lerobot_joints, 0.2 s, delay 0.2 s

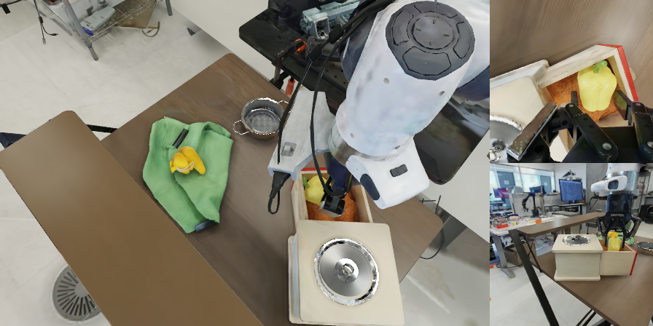R joints 0 31 17 -122 -18 150 -86, 537 183 92, -1 1 -100, -90 -44 0, 53. Camera 793 226 618, -31 -31 -90, -74 68 2
{"j1.pos": -0.1, "j2.pos": 31.3, "j3.pos": 17.2, "j4.pos": -121.9, "j5.pos": -17.6, "j6.pos": 150.2, "j7.pos": -85.8, "grip.pos": 60}

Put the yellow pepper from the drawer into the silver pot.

{"j1.pos": 1.6, "j2.pos": 32.4, "j3.pos": 15.7, "j4.pos": -121.0, "j5.pos": -17.7, "j6.pos": 150.6, "j7.pos": -85.5, "grip.pos": 60}
